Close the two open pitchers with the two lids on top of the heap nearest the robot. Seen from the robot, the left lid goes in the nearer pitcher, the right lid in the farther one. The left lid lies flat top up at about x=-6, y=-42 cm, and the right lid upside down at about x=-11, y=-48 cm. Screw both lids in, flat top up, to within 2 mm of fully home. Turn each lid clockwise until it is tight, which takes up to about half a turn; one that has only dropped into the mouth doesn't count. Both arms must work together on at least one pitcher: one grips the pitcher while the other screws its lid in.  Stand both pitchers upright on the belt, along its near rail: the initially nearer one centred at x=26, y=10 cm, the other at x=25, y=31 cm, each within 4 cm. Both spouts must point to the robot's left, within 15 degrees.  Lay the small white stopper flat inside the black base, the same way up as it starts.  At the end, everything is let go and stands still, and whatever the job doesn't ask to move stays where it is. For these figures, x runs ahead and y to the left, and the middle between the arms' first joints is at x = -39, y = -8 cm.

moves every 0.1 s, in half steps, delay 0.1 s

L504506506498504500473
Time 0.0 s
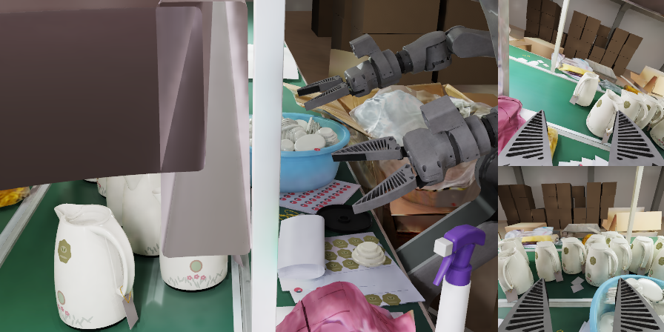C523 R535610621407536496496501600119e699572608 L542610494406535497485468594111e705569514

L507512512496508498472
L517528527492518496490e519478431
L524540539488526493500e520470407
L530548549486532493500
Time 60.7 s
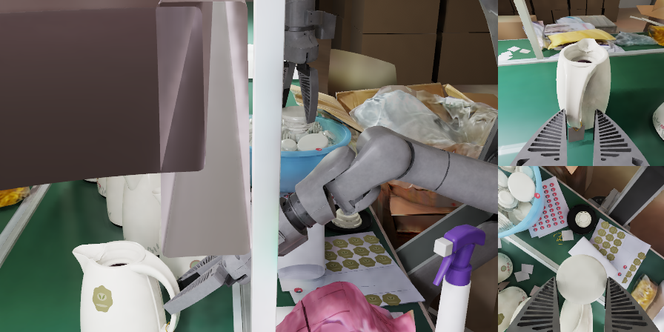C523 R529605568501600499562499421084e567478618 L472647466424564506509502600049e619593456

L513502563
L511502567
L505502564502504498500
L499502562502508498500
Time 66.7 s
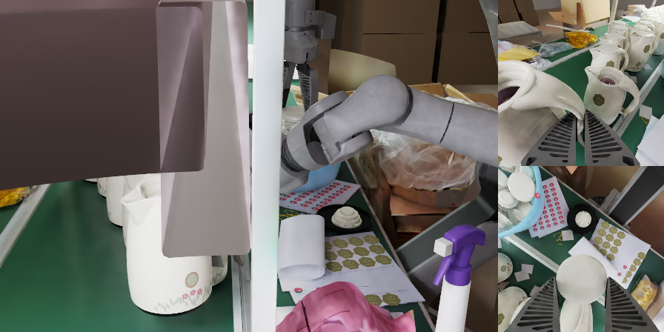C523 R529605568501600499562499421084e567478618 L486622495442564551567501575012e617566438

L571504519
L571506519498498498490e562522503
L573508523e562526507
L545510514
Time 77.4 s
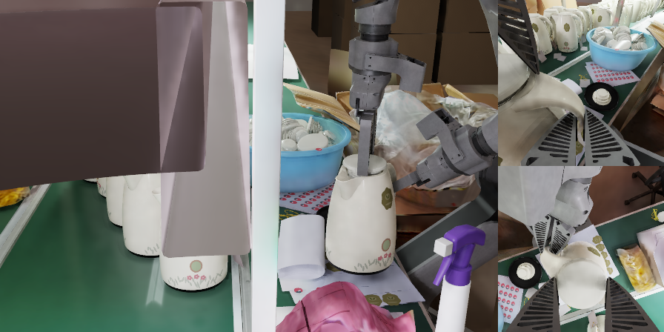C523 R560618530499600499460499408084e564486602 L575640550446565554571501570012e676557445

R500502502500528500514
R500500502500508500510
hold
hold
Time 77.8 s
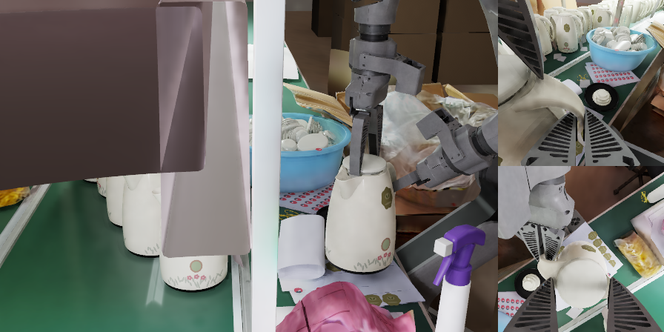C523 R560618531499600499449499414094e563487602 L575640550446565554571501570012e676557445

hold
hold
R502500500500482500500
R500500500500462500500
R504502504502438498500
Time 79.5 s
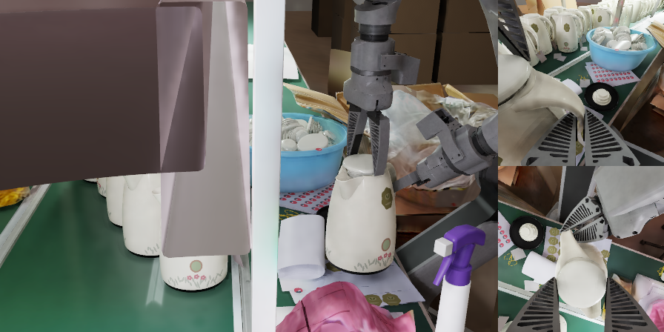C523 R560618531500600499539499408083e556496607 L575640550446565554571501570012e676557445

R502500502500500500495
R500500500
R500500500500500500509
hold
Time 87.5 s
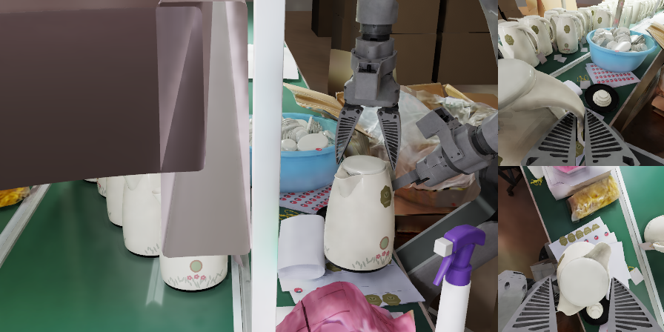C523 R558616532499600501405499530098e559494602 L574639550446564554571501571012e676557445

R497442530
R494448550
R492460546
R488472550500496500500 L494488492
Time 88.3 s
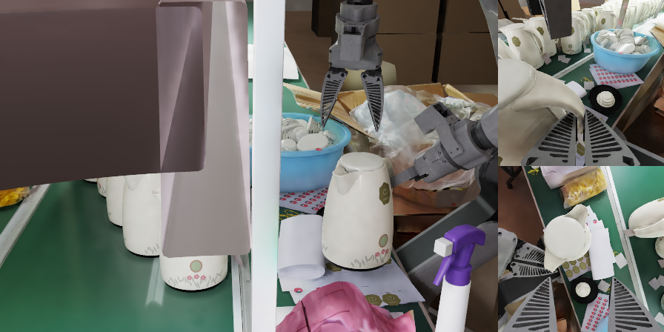C523 R553605552500600503403499524098e558491619 L571634546444565552568501573012e677555445

R491500562502484492500 L458460462500490502490
R493504562504480490500 L452468460500488502490
R493510564507478488500e478552539 L446474460500488500490
R495516566507480486500e494526536 L440476455500490502490e480534499
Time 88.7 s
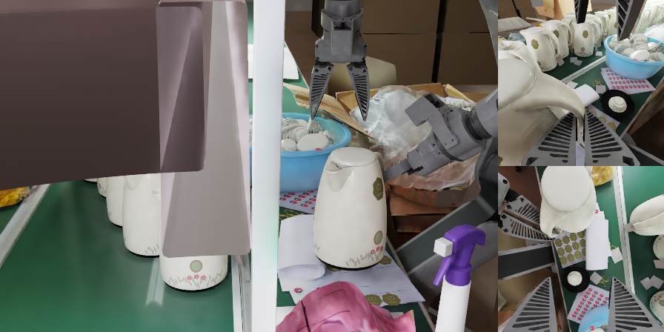C523 R548606566504600507400504507098e555498629 L561628536441566547562500579012e678560447

R495510560507478488500 L434476457500490504490e470530495
R493508560506478490500 L436484453498490502490
R495510560504478490500e514492541 L434484453498490504490
R500508536502486492500e521470525 L453486468498492504490
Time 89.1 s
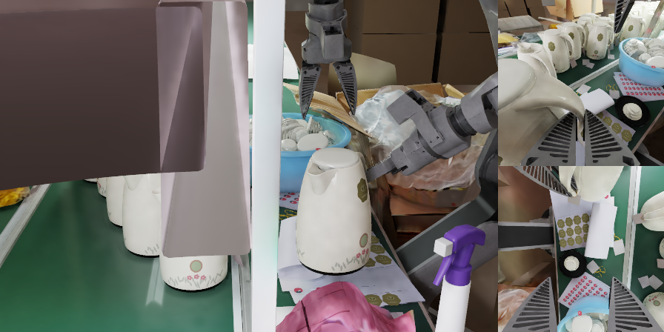C523 R546608579510599512401511492098e556500636 L550626528437565542557501582012e673566447

R491496528500484496500 L455488468500492502490
R484500545502478494500 L444490461500490502490e461510484
R486504553504478492500 L430486449498486504490e453506480
R491500530502486496500e515478513 L457488470498492502490
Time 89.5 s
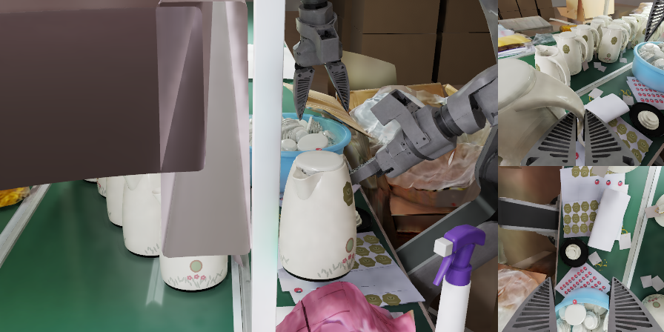C523 R544609587511598516403515480098e559497641 L541624522435565539551500586012e668569446

R493502530500488496500e515482515 L457490468498492502490
R490504546502482494500 L446492460500490502490e461498484
R488506556504480494500 L434490451500488502490e455490478
R495502530502488496500 L457490470500492502490
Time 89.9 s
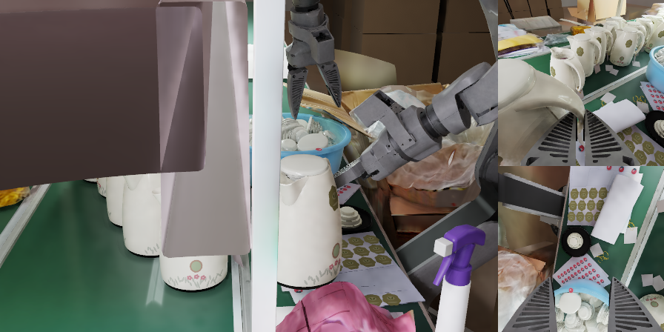C523 R541611597513597520407519469098e563495646 L531623514432565534545501589012e660570443

R497506532500492498500 L453490470498492504490
R494514552500488496500 L445494466500490502490
R495514558500488494500 L434492451500486502490e453488484
R499506532500492498500e516486511 L457492468500490502490e469480483
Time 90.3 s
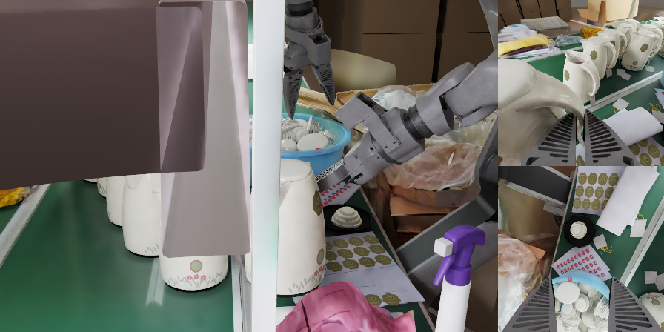C523 R540614607514596522410522463098e566494651 L522623507430565529538501592012e652570441

R501510534500494500500e518484511 L457492472498490502490
R498516550500494498500 L447496466500488500490
R495518558500494498500 L432490451500486502490
R499510532 L453490466500490502490
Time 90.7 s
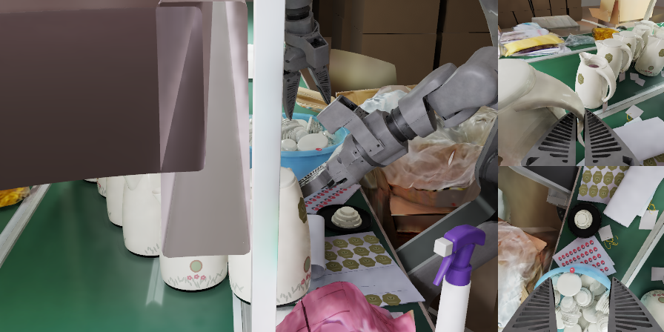C523 R539618618514596524411523460098e569494656 L513623500428566523531501595012e645569439

R503512532 L453490470500490504490
R504520552e523492521 L444494463500488502490e460490492
R503524558e525492525 L434490453500486502490e452488492
R497510530 L453486466498490504490
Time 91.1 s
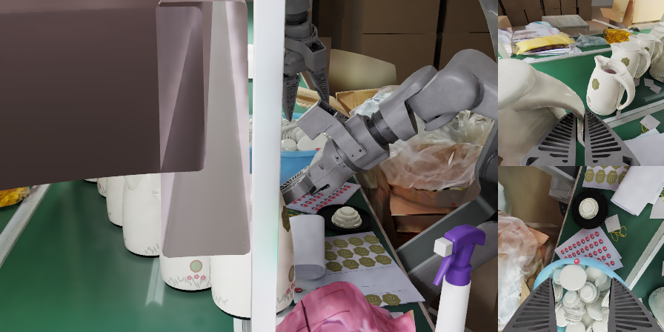C523 R540622628514596524411523460098e572494660 L504624494427566518525500597012e639568438

R497508522 L453488468498490504490
R499514532 L444498463500486502490
R500516536 L432494453500484502490
R501512524 L430498457500484504490
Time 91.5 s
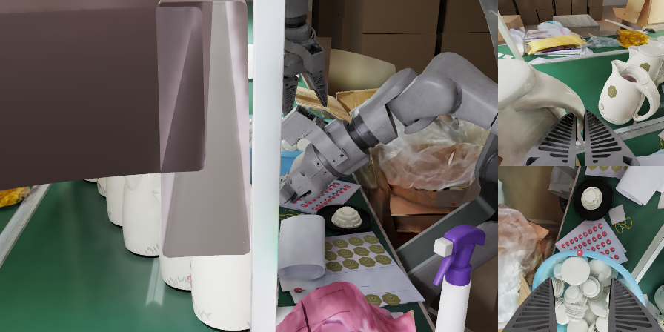C523 R541624635514596524411523460098e575494664 L495625488426566512516501599012e631569438

R499508514 L430508461500484504490
R500504510 L437508465500484504490
R498502504 L439514469500484504490
L441530477500484504490
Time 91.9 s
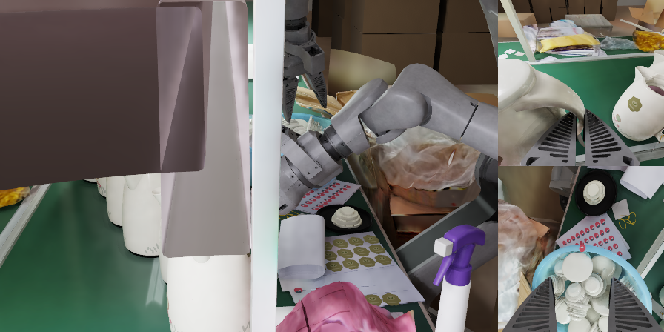C523 R541626637514596524411523460098e577495666 L484631482425566504506501600012e622573441

L445532480500484504490
L451532484500486504490
L458532488500488504490
Re500510506 L466530491500490502490
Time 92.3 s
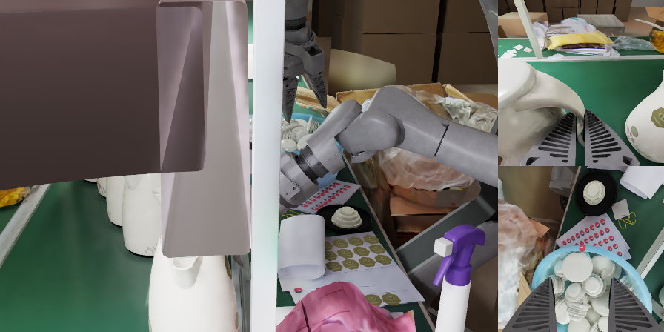C523 R540626637514596524411523459098e577495666 L475641480425566497497501600012e615579445

Re500510506 L472520491500492502490
R504500500 L478514491
R504500502 L484514493
L488514495500496502490
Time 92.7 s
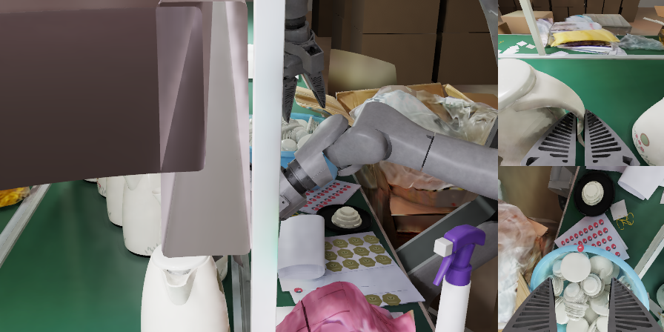C523 R540625637514596523411522459098e577496667 L472646479425566495494501600012e613581448

L490512496e497514512
L490508494
L494504496
L494504496
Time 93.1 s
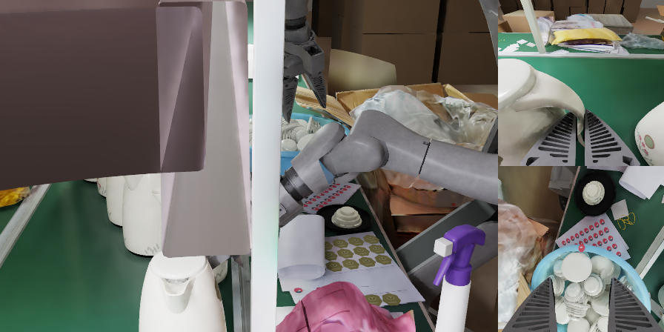C523 R540625637514596523411523459098e577496667 L471648478425565494493501600012e612583449

L496506498
L496508498
L496508496
L498504496
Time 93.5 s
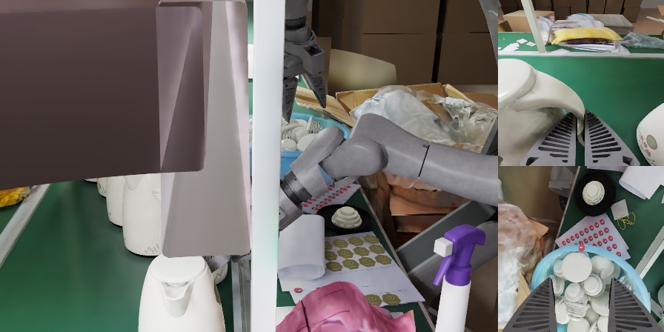C523 R540625637514596523411523459098e577496667 L471650478425565494493501600012e612583449

L498500496
L498500498
L496498498
L496498496
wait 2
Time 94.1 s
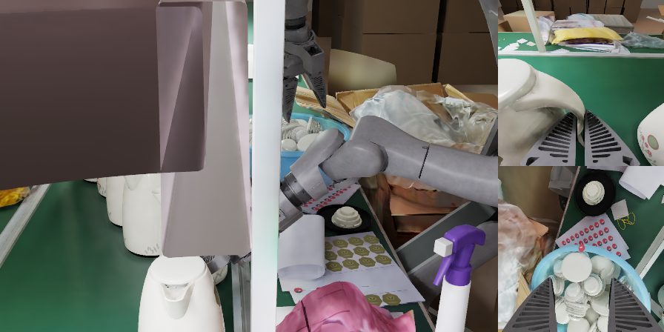C523 R540625637514596523411523459098e577496667 L471650478424565494492501600012e612584449

L498498500498500500520
L498498500500500500520
L500500500500500500516
hold
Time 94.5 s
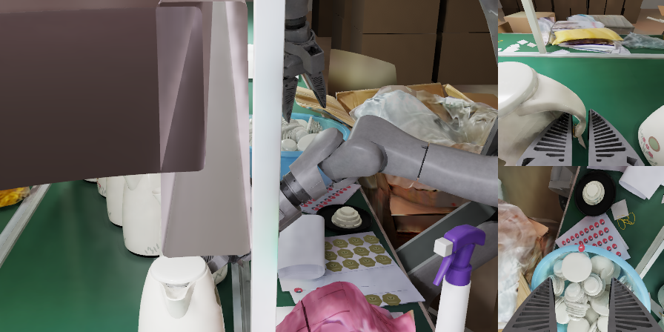C523 R540625637514596523411523459098e577496667 L470650478424565493492501600029e612584449

hold
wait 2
L516490501
L528478503
L546472512500506498500
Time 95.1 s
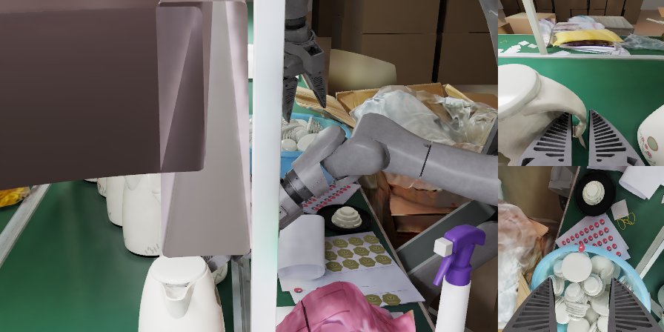C523 R540625637514596523411523459098e577496667 L474645478424564494493501600029e615582448

L557466519500510498500
L548480512498508498500
L543488520500514498500
L545480528500520498500
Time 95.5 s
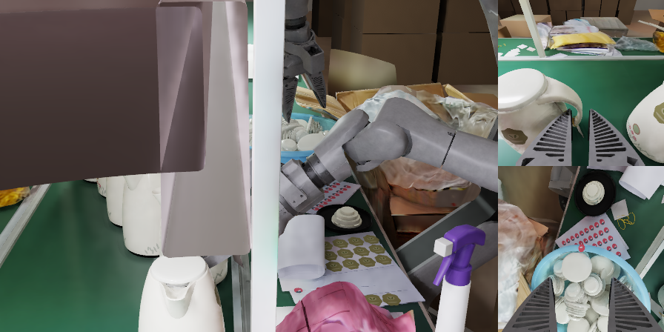C523 R540625637514596523411523459098e577496667 L482639481423564500501501600029e622577443

L542488536500530498500
L536498542500536496500
L528500535498536498500
L522496537498538500500e507454480
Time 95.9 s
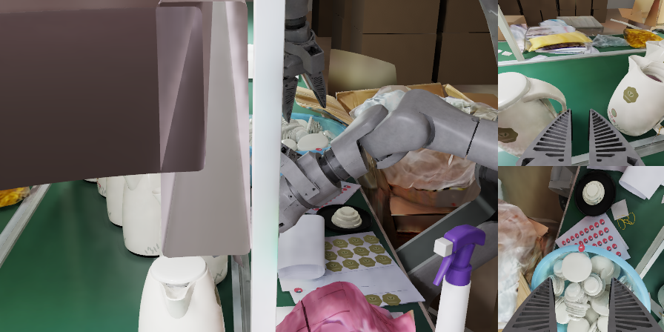C523 R540625637514596523411523459098e577496667 L488637491426564520526500596029e626568438

L520500537498538500500
L520500537498536498500
L520498537498536498500
L516492535498538500500
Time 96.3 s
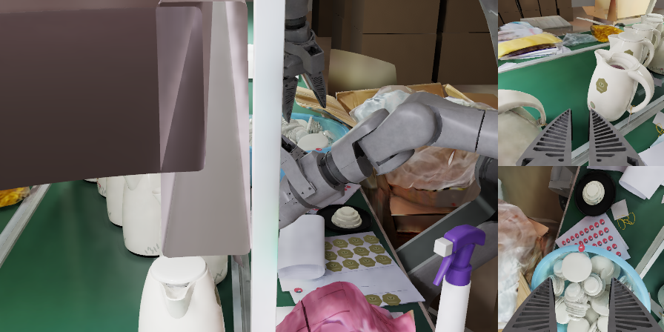C523 R540625637514596523411523459098e577496667 L492637499434565537549500587029e625561436

L514492535500538502500
L513490533500536502500e480496501
L512488535500536500500e476508505
L512488541502536500500
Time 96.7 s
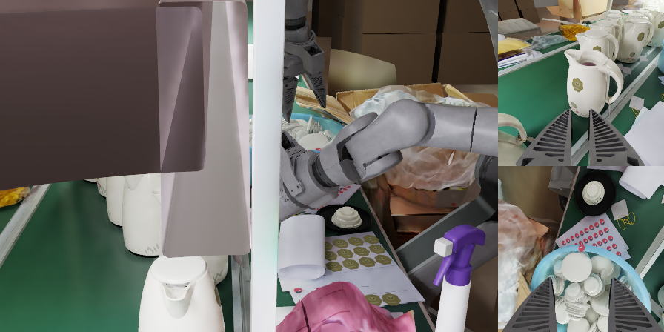C523 R540625637514596523411523459098e577496667 L498637508449566556574500568029e619557436

L506482538500536502500
L506482536500536504500
L497480522502522504500
L495482518502518502500
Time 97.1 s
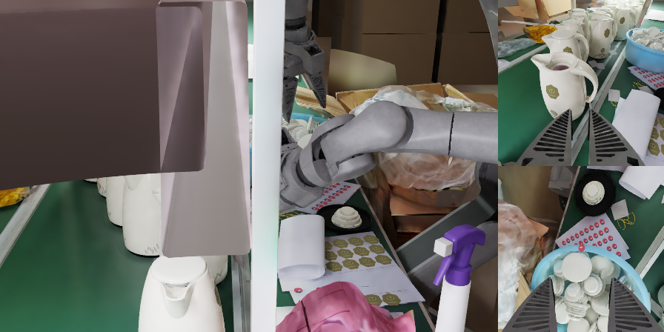C523 R540625637514596523411523459098e577496667 L501635515462565565586500550029e613559437

L505492522500520500500e475518511
L501486522500518502500e477518511
L501490518502514502500
L501494514502512502500
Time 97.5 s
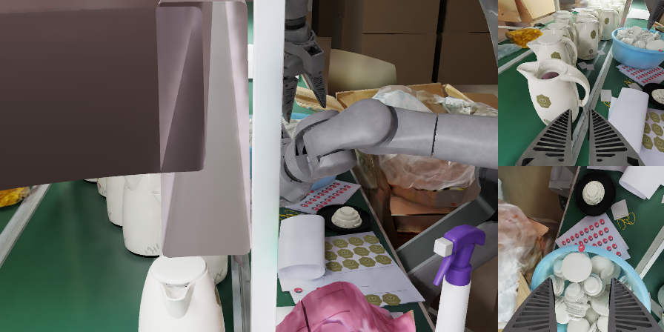C523 R540625637514596523411523459098e577496667 L502634518469565569592501540029e609561438

L503496512502510500500
L503496512500510500500
L503496512500510500500
L502494510500508500500
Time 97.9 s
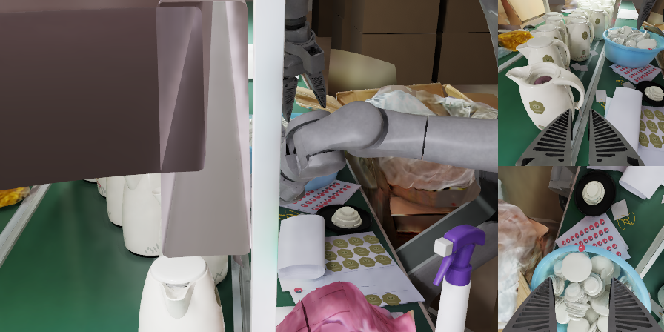C523 R540625637514596523411523459098e577496667 L503634520474565571594501534029e606561439

L502496508500506500500
L502498508500508500500
L502500506
L498496502e494488498
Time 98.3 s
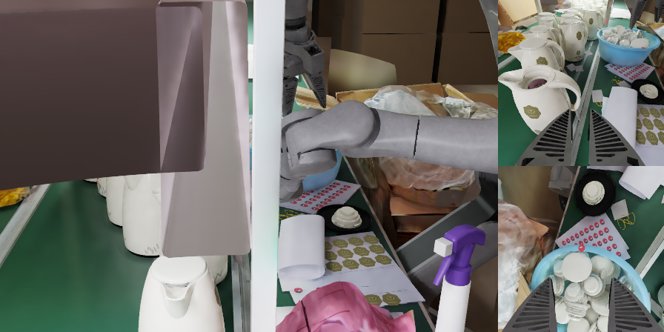C523 R540625637514596523411523459098e577496667 L503634522477565572596501530029e604561440

Le498488496
L496494498
L498496500
hold
